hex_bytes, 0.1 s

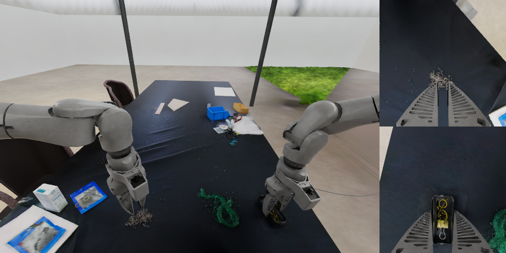R 320 565 347, 1 100 0, -97 1 -24, 49. L -176 496 313, 0 100 0, -73 0 -68, 22. Base. Camera 589, 0 50 87, 100 -1 0

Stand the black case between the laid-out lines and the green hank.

7E48067DD7F97F480CA60800800800800800800D23800800800
